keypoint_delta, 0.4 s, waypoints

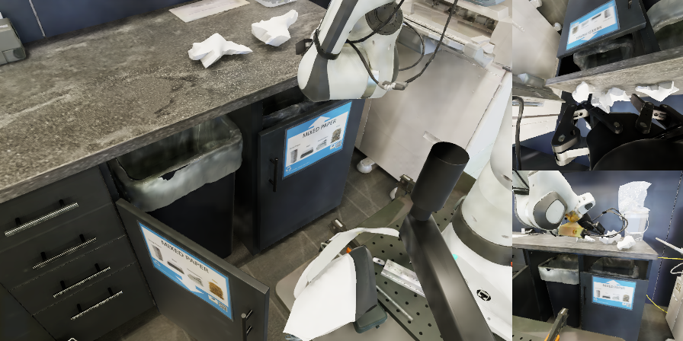R 161 489 914, -16 61 78, -98 -1 -19, 88. Camera 581, 0 71 70, 100 0 0

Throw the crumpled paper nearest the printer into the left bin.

R524476605538486494533490533
